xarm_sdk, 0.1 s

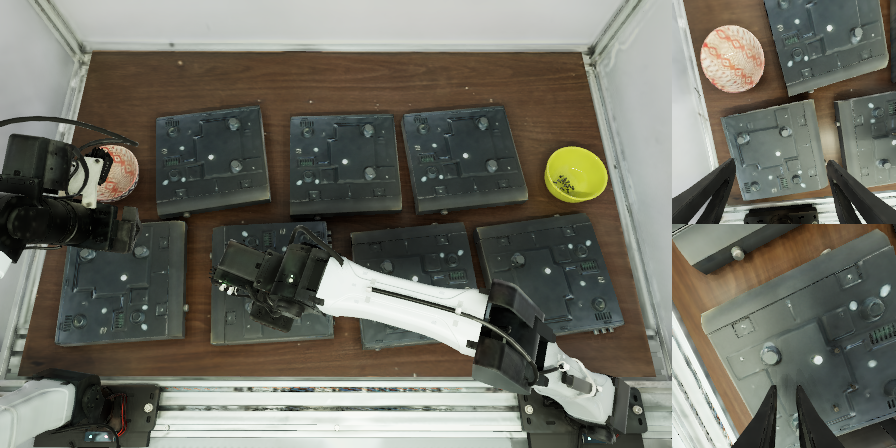R 169 111 66, 9 26 -96, 95 -31 0, 17. L 265 362 162, 32 -4 -95, -13 -99 0, 88. Camera -1 6 861, 36 0 -93, 0 -100 0
right.set_servo_cartesian([169.1, 111.0, 66.1, 179.9, -16.0, 71.7])
right.set_gripper_position(162)
left.set_servo_cartesian([265.5, 362.2, 162.4, 180.0, -18.9, -7.7])
left.set_gripper_position(846)

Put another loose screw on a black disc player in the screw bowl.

right.set_servo_cartesian([182.7, 113.9, 77.0, 179.8, -18.1, 68.1])
right.set_gripper_position(173)
left.set_servo_cartesian([265.4, 361.9, 162.5, 180.1, -18.9, -7.6])
left.set_gripper_position(850)
